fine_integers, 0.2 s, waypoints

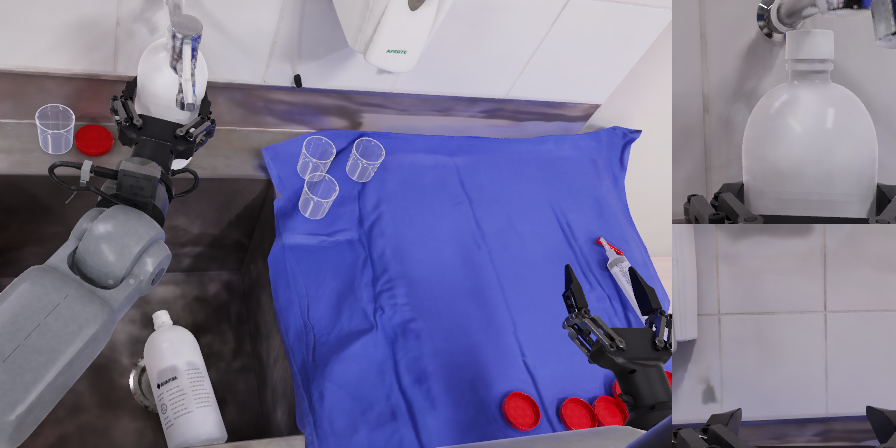R 331 -389 520, 100 -6 0, -6 -100 0, 88. L 688 63 418, 97 -26 -5, -26 -97 0, 84. Camera -3 185 1121, 52 -34 -78, -19 -94 28
33112,-38888,51971,21859,-730,21957,8823,68791,6283,41824,21376,-2807,20364,8405

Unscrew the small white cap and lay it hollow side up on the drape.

33115,-38880,51984,21859,-732,21958,8939,66510,3246,41640,21235,-3139,20072,4334
